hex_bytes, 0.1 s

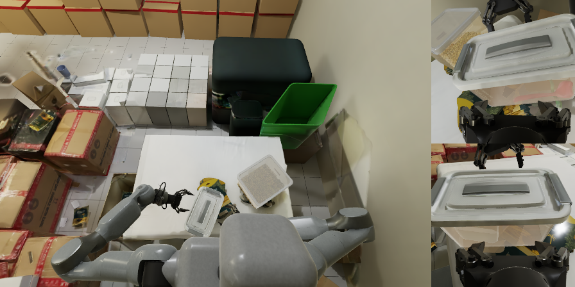R 52 1178 187, -64 68 35, 38 -11 92, 89. L -121 1175 250, 76 64 1, -33 40 -86, 89. Camera 1307, 1 88 48, 100 -2 0

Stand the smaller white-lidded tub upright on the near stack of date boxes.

8047D47FC80F7FB8080098148167F7812814815007
